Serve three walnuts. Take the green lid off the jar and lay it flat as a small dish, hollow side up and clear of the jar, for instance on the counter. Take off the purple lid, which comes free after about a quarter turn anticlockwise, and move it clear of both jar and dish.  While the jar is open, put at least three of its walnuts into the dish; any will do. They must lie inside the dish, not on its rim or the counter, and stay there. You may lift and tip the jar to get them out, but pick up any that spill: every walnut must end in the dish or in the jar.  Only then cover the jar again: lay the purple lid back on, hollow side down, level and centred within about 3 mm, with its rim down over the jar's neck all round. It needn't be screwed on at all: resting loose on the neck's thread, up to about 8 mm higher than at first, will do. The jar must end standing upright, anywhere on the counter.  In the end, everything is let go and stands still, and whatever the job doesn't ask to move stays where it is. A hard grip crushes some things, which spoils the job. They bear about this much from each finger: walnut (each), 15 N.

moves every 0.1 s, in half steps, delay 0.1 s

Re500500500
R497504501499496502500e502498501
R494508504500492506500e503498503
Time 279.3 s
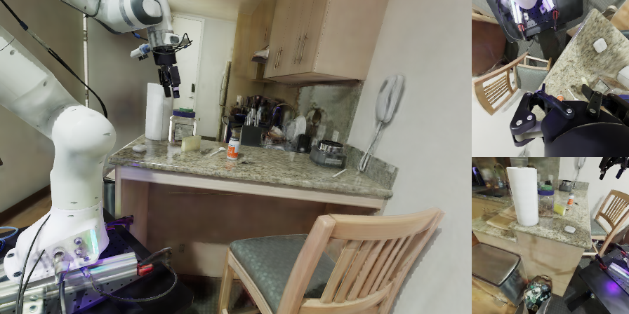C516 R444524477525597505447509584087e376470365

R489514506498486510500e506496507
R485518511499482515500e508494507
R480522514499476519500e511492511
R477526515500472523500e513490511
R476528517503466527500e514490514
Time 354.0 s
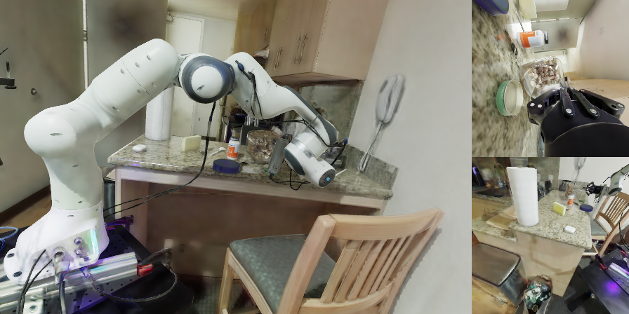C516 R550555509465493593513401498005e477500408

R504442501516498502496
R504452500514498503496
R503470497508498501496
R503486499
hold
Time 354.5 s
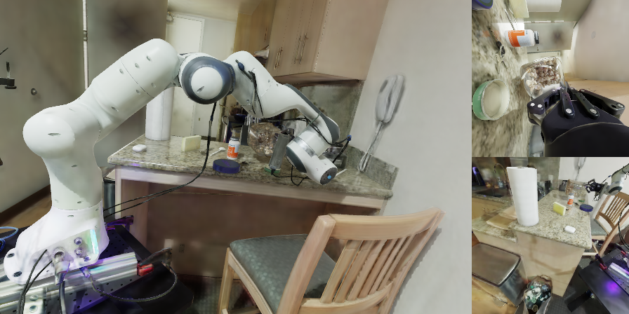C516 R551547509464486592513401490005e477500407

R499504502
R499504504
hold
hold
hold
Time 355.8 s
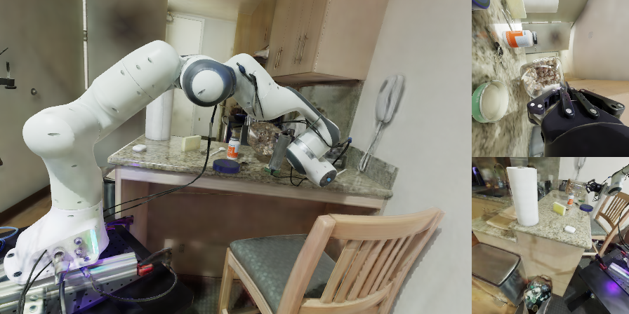C516 R551548509464482592517402487005e479502406

R509514487518502505496
R511510483518502503496
R509506482519502501496
R509506482519502501496
R508506484519502501496
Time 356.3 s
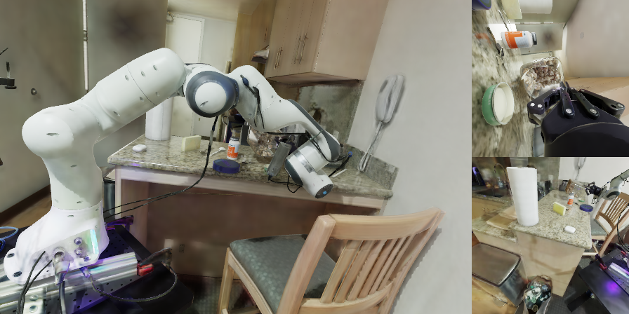C516 R552551507465473590521404480005e481508406

R508508484519502501496
R508508486519502501496
R506510485517502500496
R506510485517502500496
R506508485517502500496
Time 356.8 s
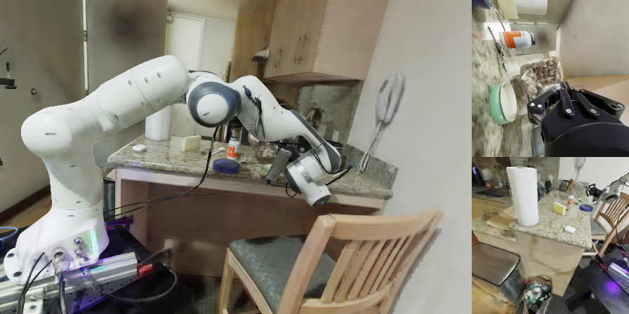C516 R552552505466466588524407473005e483512405

R508506486517502500496
R508504486517502500496
R510504491510498508496
R512502496502494518496
R515502501496488526496
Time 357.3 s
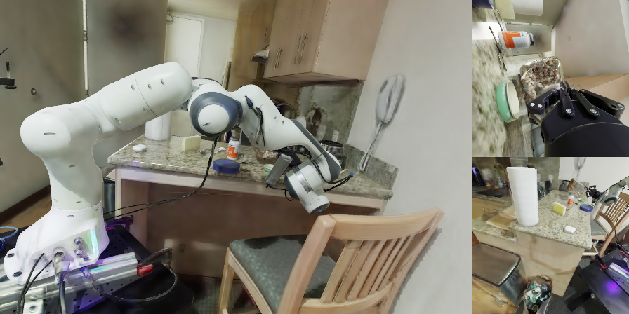C516 R554554504467460585528409468005e485517404

R516500504492486531496
R518500505491484533496
R519504507491484535496
R518506509491484535496
R517510511489484534496
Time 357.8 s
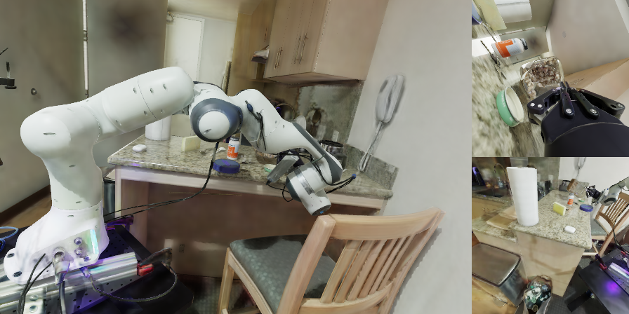C516 R556554504467459585549416478005e486520405

R513510511493488525496
R509508510496492516496
R507506509497496507496
R503504508
R502504507
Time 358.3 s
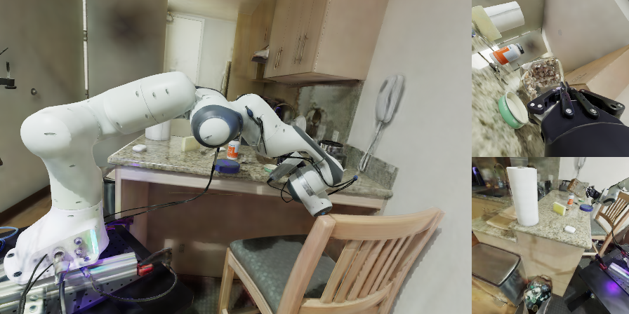C516 R558554504467458584558420483005e487523405

R502504507
R502504507
R500504504
R501502503
hold
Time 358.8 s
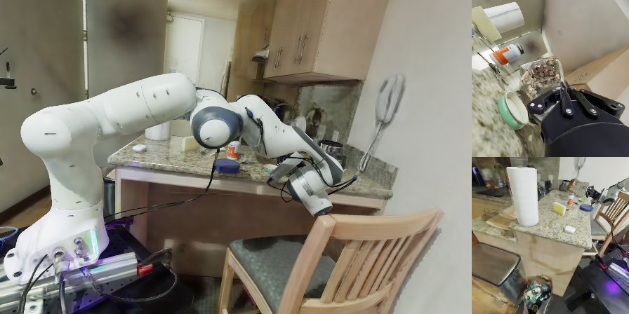C516 R558555505466458584559421484005e487524406

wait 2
R499498497504508489496
R493496495509514478496
R488496493513518466496
R483494489514522463496
R477494487515522461496
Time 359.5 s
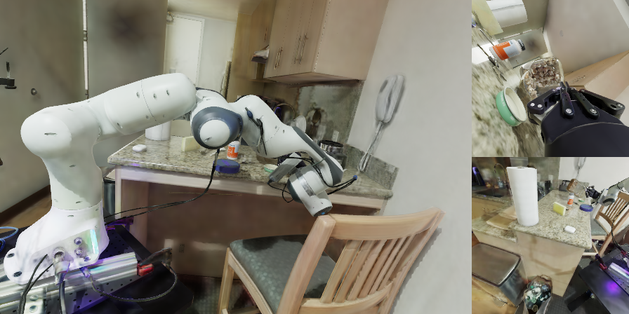C516 R558555505467458584548415476005e487524406

R472492485516522459496
R469490481516522459496
R466488478517522457496
R464488477517522457496
R462488477517522457496
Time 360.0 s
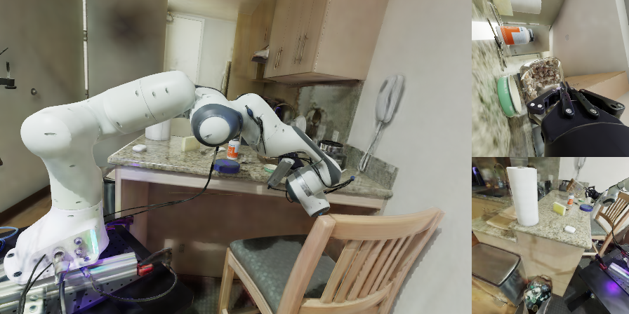C516 R556555505467458584523410463005e486522405

R460490476517522457496
R458490475517522457496
R458492475517520457496
R456494475515520456496
R462492477510514468496
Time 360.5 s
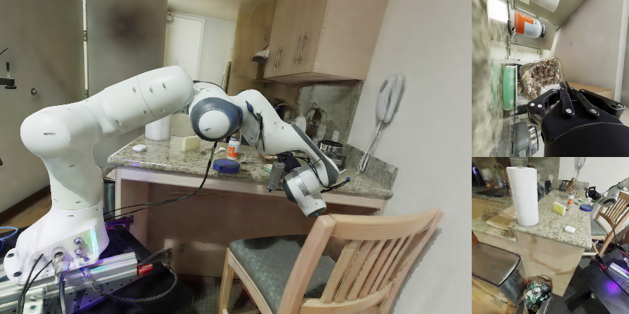C516 R553555504468457584496412453005e486519404

R467492479506510479496
R477490481498498499496
R488488482492490516496
R495488485487484529496
R501488487484480535496
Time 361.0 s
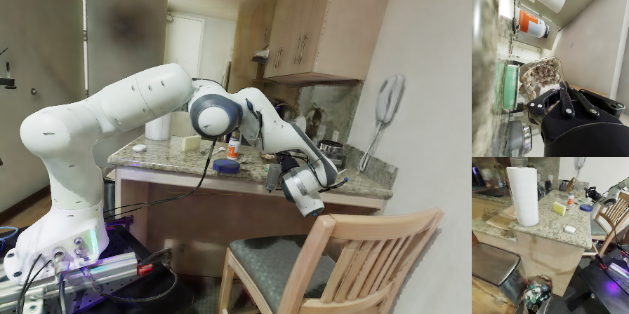C516 R552555504468457584498411454005e485517404

R506488490483478538496
R511490494483478538496
R517494496482478540496
R518500498482478540496
R515504499487486527496
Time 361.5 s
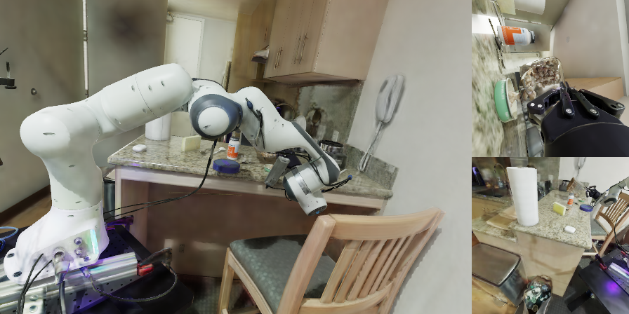C516 R554553504467457584527410465005e485518404

R514510503487486527496
R514512508487486529496
R512510507488486525496
R513510509487486527496
R515510510487484529496
